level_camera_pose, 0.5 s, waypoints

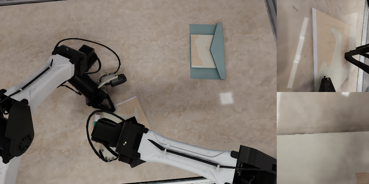R -31 737 21, -2 100 3, -40 -4 92, 91. L -106 739 131, 62 58 -53, 26 -79 -56, 0. Camera 752, -2 97 25, 100 2 0
R492684255498600503460496592091 L473685283562558447526421444000

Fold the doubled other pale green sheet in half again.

R491680258492599506461491592090 L472690282556564447530425441000
